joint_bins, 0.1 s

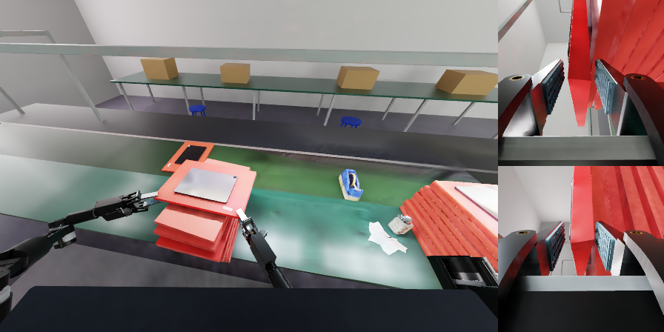R joints -72 67 -97 -82 56 -162, 465 37 228, 87 50 1, 1 0 -100, 34. L joints 45 56 -1 -15 -108 39, 553 415 225, 35 -94 1, 0 0 -100, 33. Torso joints 315. Base. Camera 108 2 798, 76 0 -65, 1 -100 0

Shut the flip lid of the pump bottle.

124 126 128 124 129 129 109 130 127 129 127 126 129 108 130 128 128 128
